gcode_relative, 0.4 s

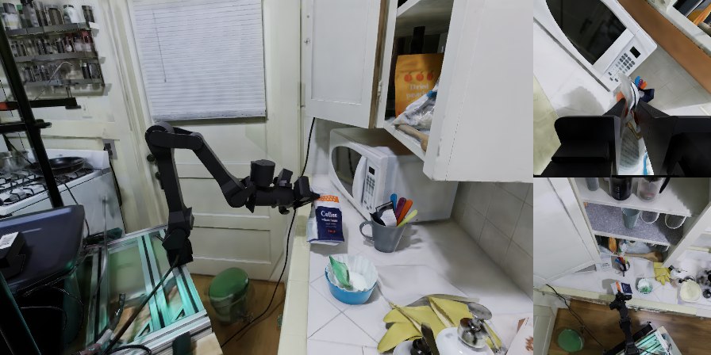R 400 -130 156, 95 -25 -18, -7 -74 66, 11. Camera -73 -691 510, 45 82 -36, 87 -50 -4

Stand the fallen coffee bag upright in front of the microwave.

G91 G1 X-3.0 Y-6.4 Z15.2 A7.6 B-4.7 C-0.7 S0.0
